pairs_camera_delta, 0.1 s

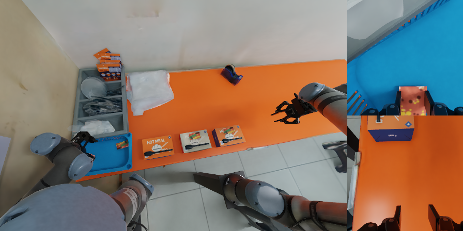R 619 14 742, -42 40 81, -17 -92 36, 41. L -470 235 681, -12 46 88, 92 38 -7, 34. Camera 777, 9 -38 -92

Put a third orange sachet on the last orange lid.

R: grip=-1 | L: position x=+0 y=-2 z=-5 rotation rx=+0.1 ry=+0.0 rz=+0.0 grip=-6
